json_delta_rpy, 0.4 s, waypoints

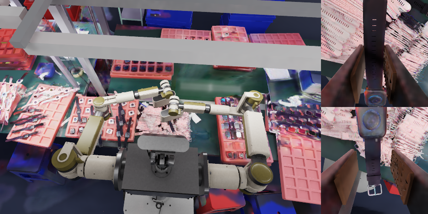R 384 -44 200, -1 0 -100, 41 -91 -1, 38. L 494 12 182, -1 0 -100, 43 -90 0, 19. Camera -128 2 1357, 47 2 -88, 7 -100 1

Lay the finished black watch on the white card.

{"right": {"position": {"x": -0.1, "y": -0.1, "z": -0.1}, "grip": 0.46}, "left": {"position": {"x": 1.0, "y": -2.6, "z": 6.4}, "rotation": {"roll": 0.0, "pitch": -0.2, "yaw": -0.1}, "grip": 0.16}}
